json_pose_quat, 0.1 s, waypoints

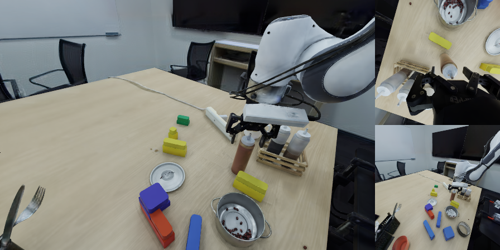R 502 143 129, 0 0 -100, 83 56 0, 87. Camera 392 569 469, 54 -62 -57, -73 -68 5
{"arm": {"position": [0.502, 0.143, 0.129], "rotation": [0.002, -0.468, -0.884, 0.000], "gripper": 0.087}}

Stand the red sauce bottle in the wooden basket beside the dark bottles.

{"arm": {"position": [0.501, 0.142, 0.123], "rotation": [0.002, -0.467, -0.884, -0.003]}}
